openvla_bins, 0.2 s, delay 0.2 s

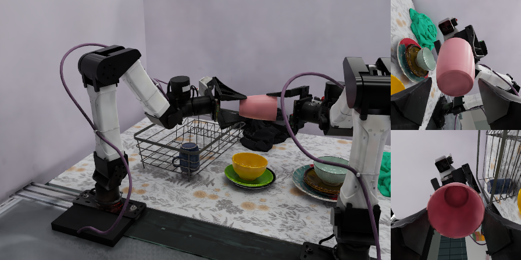R 223 -65 1059, -73 -21 65, -2 96 29, 77. L 137 -68 1071, 98 -15 13, -3 -76 -65, 76. Camera 579, 0 -92 -38

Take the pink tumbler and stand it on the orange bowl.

128 128 128 128 128 128 102 113 130 127 135 126 143 215
